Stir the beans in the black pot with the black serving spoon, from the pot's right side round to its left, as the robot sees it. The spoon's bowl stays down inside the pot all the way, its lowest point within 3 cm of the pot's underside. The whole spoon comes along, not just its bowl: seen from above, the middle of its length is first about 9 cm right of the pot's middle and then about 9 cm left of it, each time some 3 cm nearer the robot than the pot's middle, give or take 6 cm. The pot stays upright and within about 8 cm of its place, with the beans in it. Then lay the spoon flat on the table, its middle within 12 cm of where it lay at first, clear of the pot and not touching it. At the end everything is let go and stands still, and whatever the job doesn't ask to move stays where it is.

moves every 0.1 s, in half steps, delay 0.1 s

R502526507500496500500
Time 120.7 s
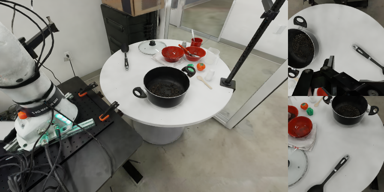C549 R449524424503598481432516571088e402444326

R505552512502494501500
R509578521501484502500
R510594525503476503500
R511596528503470503500
R511594528503466503500
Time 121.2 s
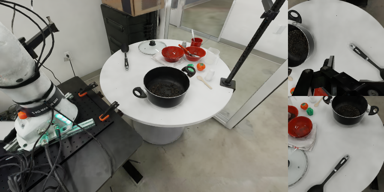C549 R450536427503599483426513566088e405445329

R513592528503464503500
R513588528506464502500
R513588530506462502500
R512590532506462502500
R512588532506462502500
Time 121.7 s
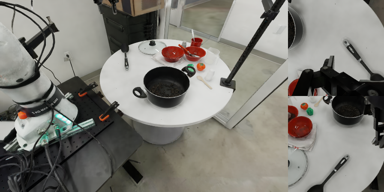C549 R453554432503599487413509549088e410446335

R514588535505462503500
R515590535505462503500
R515588535505464503500
R517590536505464503500
R519592536505462503500
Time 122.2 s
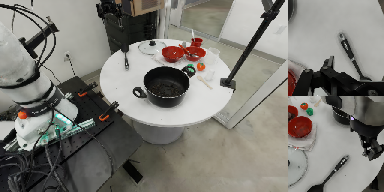C549 R454570438503600492405505529088e417448344

R521590537505464503500
R521590537505464503500
R523590539505462503500
R524588542505464503500
R526588544505464503500
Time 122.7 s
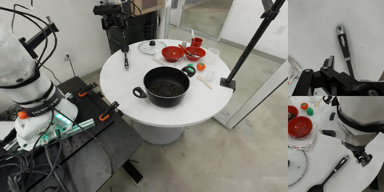C549 R455587443501600496400502508088e426454353

R525590546505464503500
R525590546505464503500
R525592546506472502500
R524588544504480501500
R522578541504486501500
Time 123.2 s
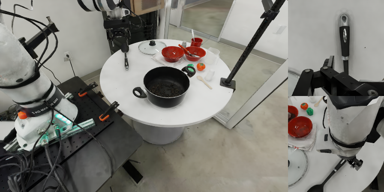C549 R457603448500600499401500489088e434462362

R521566539502490501500
R518546534502492499500
R517536529502494499500
R514530526501494496500
R513526522
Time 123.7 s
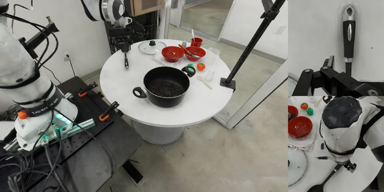C549 R458613451498600499401498486088e440469368

R513524522
R513524522
R513522520
R513522520
R511520520
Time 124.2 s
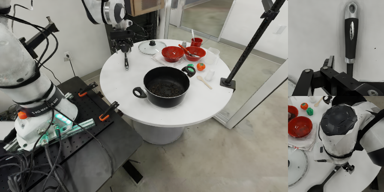C549 R458617453498600499401498485088e441472370

R512516518
R512510516
R512506516
R511502513
R511502513
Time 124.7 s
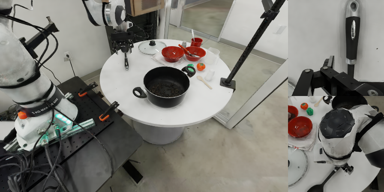C549 R459618453498600499401498484088e441473372

R508502510
R504502507
R503502505
hold
hold
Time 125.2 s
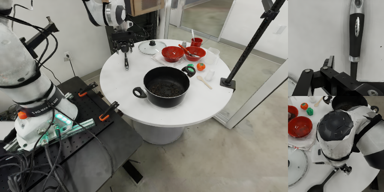C549 R460619455500600499401500484088e441474372

hold
hold
hold
R499520496500502500470
R500538494502502501470
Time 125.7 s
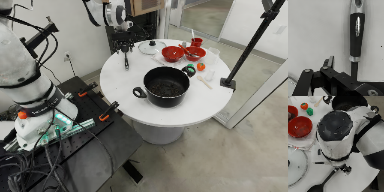C549 R460619455500600499401500484086e441475373

R500538494501500502472
R499544496499500502482
R499542498499500502491
R502538501
R501534502
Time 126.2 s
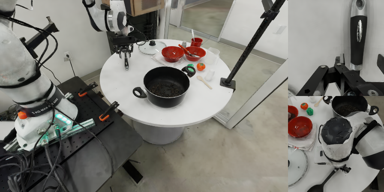C549 R460627454499600499401499485058e443478375

R501530504
R501524504
R501520504
R501520504
R501520504
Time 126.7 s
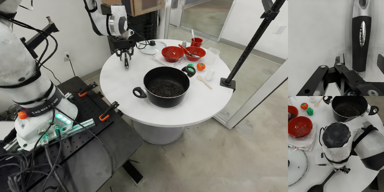C549 R460631454499600499401499485058e444482377

R501516504
R499512504
R501506502
hold
hold
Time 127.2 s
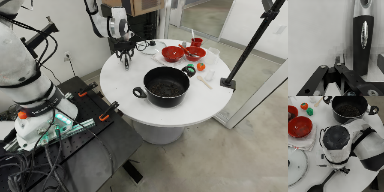C549 R460634454499600499401499485058e444483378

R499500502501500498460
R499500502501500498460
R498500501500500500460
R498500499500500500460
R501500498500500500464
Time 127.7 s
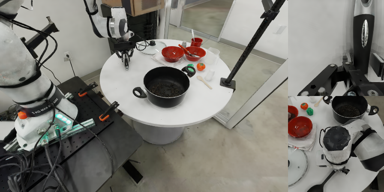C549 R460634454500600500401500485027e444483378

R501500498500500500473
R501500498500500500474
R501500498500500500474
R501500498500500500474
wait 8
R501478496
R504456493
R513420481
R522386464
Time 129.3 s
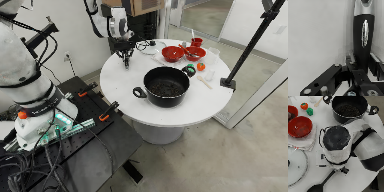C549 R461632455500600501401500485026e443481376

R531358438496498501490
R535344416492496500490
R520376425491496502490
R521382414483490493490
R521386406474484487490
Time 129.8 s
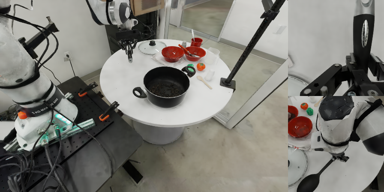C549 R471611447504600499401504485026e441468366

R531382399466478481490
R545376392462474473490
R555376386460474471490
R556378382459474468490
R557384381459472468490
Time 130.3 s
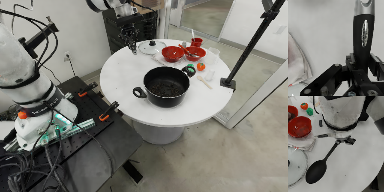C549 R481593431522595479405515471026e433458357

R557386381456472470490
R557390379456474470490
R559394379456474470490
R560396377458474470490
R560400377458474470490
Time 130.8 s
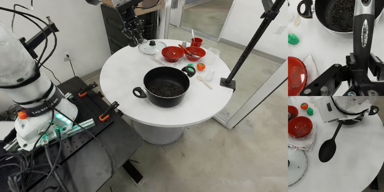C549 R495576412545581462416525452026e426452349

R551410385462476473490
R545418394463478476490
R538426403466482479490
R537430406468482479490
R539432409468484481490
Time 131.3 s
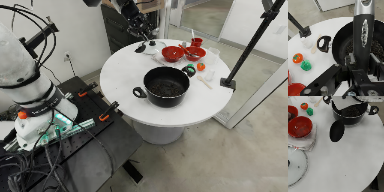C549 R506564396563563455428528437026e421449342

R541434407468484481490
R542434406468484481490
R544436404468484479490
R544438404468484479490
R542440404468486479490
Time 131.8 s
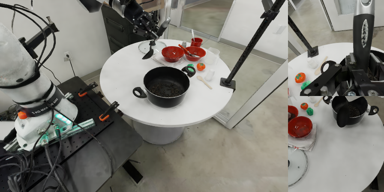C549 R516556382576545453439526425026e418447337

R542442404468486479490
R542442404470486480490
R544446404472488480490
R541448407476490481490
R535454414480492482490
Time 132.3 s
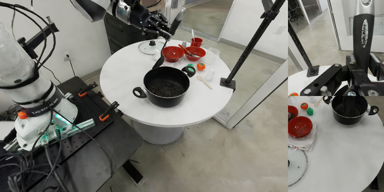C549 R527549367585528456450519416026e417446332

R528458427483494485490
R514466446489498489490
R510468455492500492490
R509470459494500492490
R509472459496500493490
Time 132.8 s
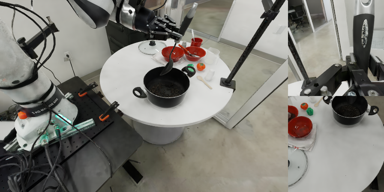C549 R532546359588520457454516413026e417445329

R507474458495502495490
R506476462497502495490
R505478466
R504478468
R504480468
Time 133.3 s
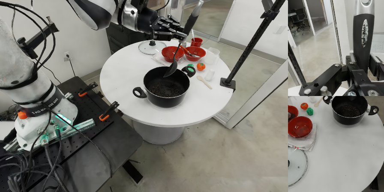C549 R534544355589517457455515412026e416445328

R501482473499500498490
R497484479
R496488482
R494488484
R496488484
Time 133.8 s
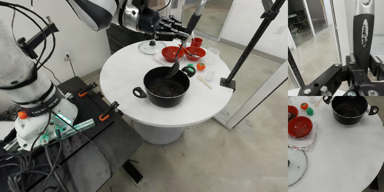C549 R535543354589516457455515412026e416445327

R496488484
R495488488
R496490493
R496494499
R498498501
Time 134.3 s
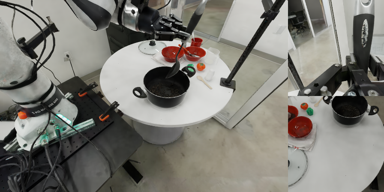C549 R535542351589516457454516413026e414445326

R499500504
hold
hold
hold
hold
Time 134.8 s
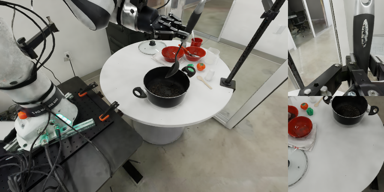C549 R534542352589516457455516412026e414445326

hold
R502528501495502495490
R503556503492504490490
R504584501490504483490
R505604503490506477490
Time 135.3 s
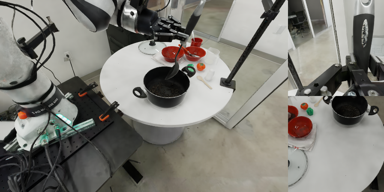C549 R534545351589513456454514412026e419446330

R507608506490504475490
R510608511490504475490
R514606518491504473490
R514580518492502475490
R513572520493502480490
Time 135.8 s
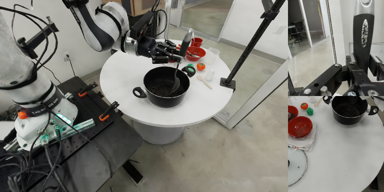C549 R533564350588501453453513412026e435454345

R512564518495500480490
R509550515498502485490
R506540510497502487490
R495526505499506489490
R486512498498512491490
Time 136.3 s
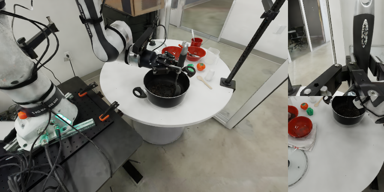C549 R534574351588497453454512412026e445462354

R468502498498518491490
R455496498496524493490
R438494508492528492490
R429494518489530493490
R421494533486530492490
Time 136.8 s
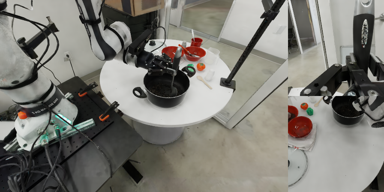C549 R526574350581496442442512419026e445465358

R416496544486532492490
R436498537486524492490
R438498546486524492490
R437498550486528490490
R445498543486526490490
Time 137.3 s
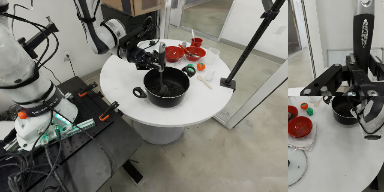C549 R514574357572492431431510428026e443469365

R443500559486526490490
R441500567487528488490
R449500559487526488490
R450500570487528488490
R453502576487532488490
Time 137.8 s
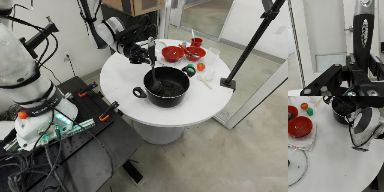C549 R506573367562488422423510437026e443476373

R459502582489534489490
R467504584490536489490
R480506575490536489490
R489506565492534490490
R495506548492530492490
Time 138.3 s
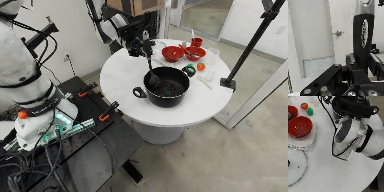C549 R503573380547486413414512451026e444486380

R497506536492526492490
R491484525491518494490
R485460517491512494490
R480412513491510494490
R479372509491508494490
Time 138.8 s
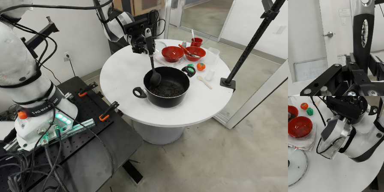C549 R505571383539484409410513459026e445489381

R479342509493506496490
R478326505495504497490
R478322498
R479324494495498497490
R479374494492496498490
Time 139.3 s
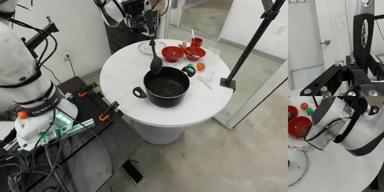C549 R505544385536485408408514462026e441478376

R479422494492496498490
R479464494490496497490
R482486497488498497490
R484492500488498497490
R485490502491498495490
